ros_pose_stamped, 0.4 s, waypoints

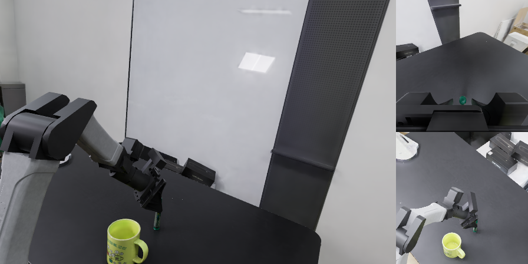R 472 30 90, 66 -48 -58, -59 -80 0, 47. Camera -99 -365 559, 86 43 -28, 48 -87 14
pose: {position: {x: 0.4721, y: 0.0303, z: 0.0905}, orientation: {x: 0.844, y: -0.278, z: 0.436, w: 0.143}}
gripper: {position: 0.0468}

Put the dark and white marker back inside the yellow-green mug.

pose: {position: {x: 0.4771, y: 0.0281, z: 0.0914}, orientation: {x: 0.842, y: -0.284, z: 0.436, w: 0.142}}
gripper: {position: 0.0464}
